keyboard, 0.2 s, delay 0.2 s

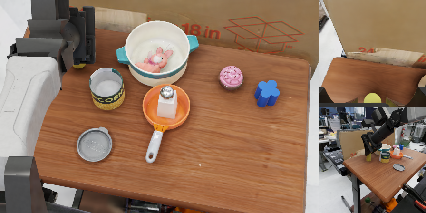R -166 748 510, 1 68 73, 100 0 -2, 51. Camera 798, 0 89 46, 100 0 0

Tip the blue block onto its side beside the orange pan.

> r12 s2 i1 z5
